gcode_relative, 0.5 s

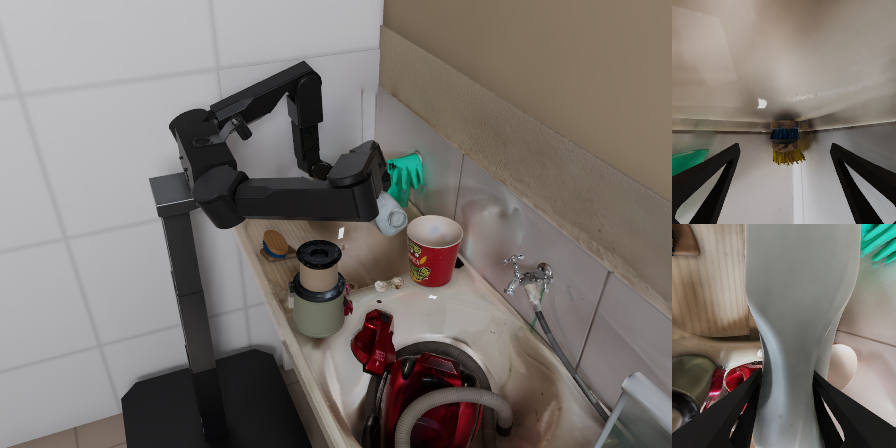R 416 -177 512, 26 16 -95, 96 3 27, 50. L 501 292 310, 74 27 -62, -34 94 -1, 99. Camera -212 -1445 1393, 31 76 -56, 93 -38 0

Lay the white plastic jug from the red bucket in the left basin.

T1 G91 G1 X22.5 Y83.2 Z-92.2 A-2.8 B-1.9 C2.5 S10.7
T2 G91 G1 X0.0 Y0.0 Z0.0 A0.0 B0.0 C0.0 S99.2
